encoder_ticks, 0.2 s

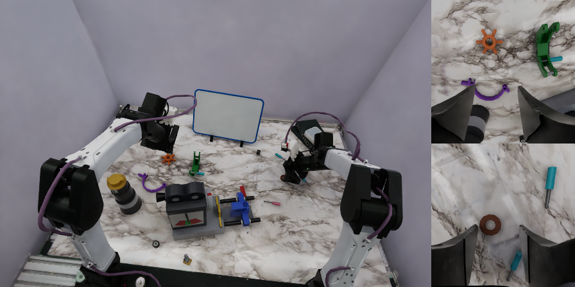R joints -6 117 78 -31 -36 -60, 435 -269 33, 33 56 -76, 88 -48 3, 60. L joints -12 102 88 -45 1 0, 412 224 154, 50 -10 -86, -20 -98 0, 60. Camera -77 5 810, 63 4 -78, 9 -100 3
1984,3380,2940,1700,1636,1360,60,1917,3210,3048,1536,2059,2044,60

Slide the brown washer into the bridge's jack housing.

1992,3387,2918,1710,1639,1361,60,1917,3210,3048,1536,2059,2044,60
